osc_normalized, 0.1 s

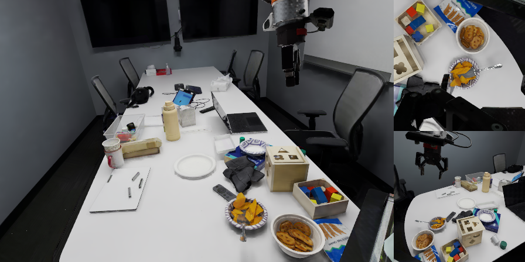R 357 -77 482, -22 14 -97, -23 95 19, 88. Camera 110 551 656, 66 -62 -43, -71 -70 -8

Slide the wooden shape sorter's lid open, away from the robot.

[0.001, -0.033, -0.092, 0.004, -0.009, 0.029, -1.00]
